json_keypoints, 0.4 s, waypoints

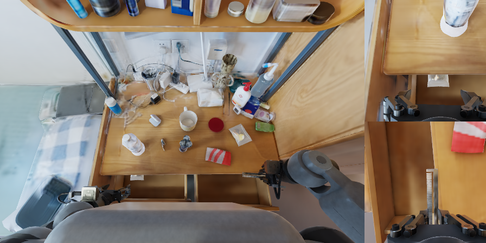R 175 -348 68, 0 0 -100, 100 -6 0, 18. L 130 258 73, 37 0 -93, 1 -100 0, 89. Camera 113 -7 834, 38 0 -93, 1 -100 0
{"right": {"points": [175.0, -348.1, 188.3, 155.6, -346.8, 68.3, 194.0, -349.2, 68.2]}, "left": {"points": [86.2, 258.4, 184.5, 130.8, 204.1, 73.1, 129.8, 312.9, 72.8]}}

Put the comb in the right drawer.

{"right": {"points": [90.0, -315.1, 146.1, 108.4, -319.2, 27.1, 127.5, -322.4, 31.9]}, "left": {"points": [86.3, 258.3, 184.7, 130.9, 203.7, 73.3, 129.9, 313.0, 73.0]}}
